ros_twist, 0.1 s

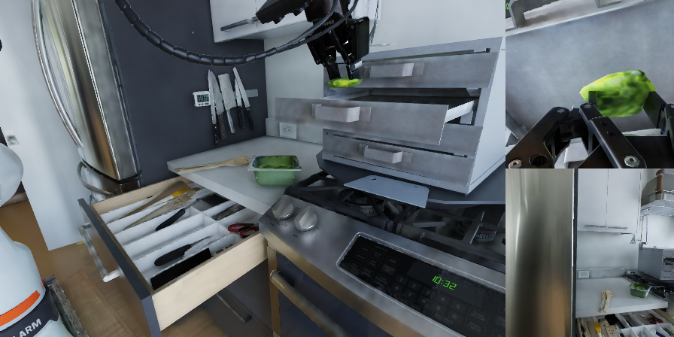R 559 -260 322, 32 -14 -94, 39 92 0, 50. Camera 60 -500 339, 66 67 -33, 69 -72 -7

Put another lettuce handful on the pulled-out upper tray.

twist: {linear: {x: 0.003, y: -0.078, z: -0.032}, angular: {x: 0.01, y: -0.02, z: 0.05}}
gripper: {position: 0.050}
